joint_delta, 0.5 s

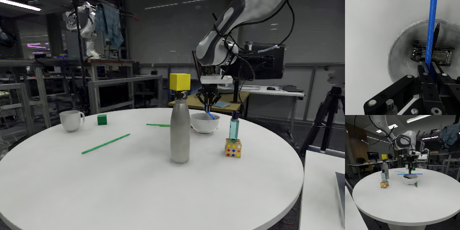R joints -12 26 -11 -111 9 136 24, 581 -231 116, 0 1 -100, 78 62 1, 7. Camera 185 591 328, 58 -77 -26, -80 -60 1

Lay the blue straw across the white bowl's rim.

R505513502523498489524493
